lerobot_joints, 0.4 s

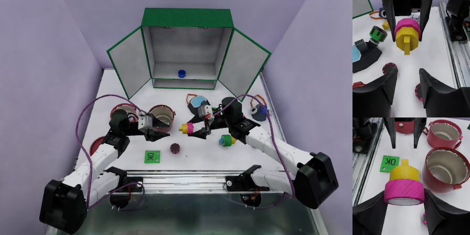R joints 31 69 42 3 -59 -27, 202 -22 199, -4 98 -21, 99 6 9, 52. L joints -18 55 25 24 69 12, 191 79 210, 5 -100 -4, -99 -5 -9, 36. Camera -107 37 850, 49 0 -87, -1 -100 0
{"right_j1.pos": 31.1, "right_j2.pos": 68.6, "right_j3.pos": 41.6, "right_j4.pos": 3.2, "right_j5.pos": -58.6, "right_j6.pos": -27.0, "right_grip.pos": 64, "left_j1.pos": -18.1, "left_j2.pos": 55.3, "left_j3.pos": 25.2, "left_j4.pos": 23.7, "left_j5.pos": 68.7, "left_j6.pos": 12.4, "left_grip.pos": 44}

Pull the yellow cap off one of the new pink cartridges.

{"right_j1.pos": 31.1, "right_j2.pos": 68.6, "right_j3.pos": 41.6, "right_j4.pos": 3.2, "right_j5.pos": -58.6, "right_j6.pos": -27.0, "right_grip.pos": 13, "left_j1.pos": -19.8, "left_j2.pos": 59.1, "left_j3.pos": 26.2, "left_j4.pos": 27.4, "left_j5.pos": 67.5, "left_j6.pos": 12.5, "left_grip.pos": 44}
